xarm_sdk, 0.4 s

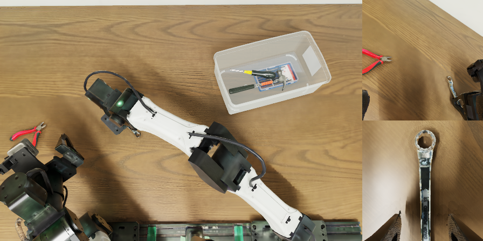R 338 220 25, 24 25 -94, 72 -69 0, 43. L 195 344 203, 84 28 -46, 46 -83 31, 94. Camera 23 40 904, 33 -1 -95, -1 -100 0
right.set_servo_cartesian([337.6, 219.7, 24.9, 180.0, -20.3, 46.3])
right.set_gripper_position(388)
left.set_servo_cartesian([194.8, 344.1, 203.2, 146.1, -56.0, 57.8])
left.set_gripper_position(850)

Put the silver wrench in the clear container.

right.set_servo_cartesian([337.0, 218.2, 13.5, 179.8, -19.4, 46.3])
right.set_gripper_position(391)
left.set_servo_cartesian([194.9, 344.1, 203.1, 146.3, -56.0, 57.6])
